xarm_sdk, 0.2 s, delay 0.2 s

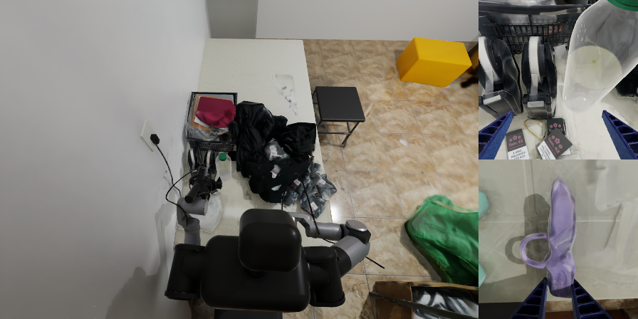R 138 -163 34, 0 0 -100, 1 -100 0, 27. L 431 222 182, 77 -12 -62, -14 -99 2, 103. Camera 8 45 1252, 44 2 -90, 3 -100 0
right.set_servo_cartesian([138.2, -163.0, 33.8, -180.0, -0.1, 0.8])
right.set_gripper_position(220)
left.set_servo_cartesian([431.1, 222.1, 181.8, 177.8, -51.6, -6.1])
left.set_gripper_position(850)

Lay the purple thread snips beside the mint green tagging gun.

right.set_servo_cartesian([136.4, -164.3, 19.2, -180.2, 0.2, 0.5])
right.set_gripper_position(0)
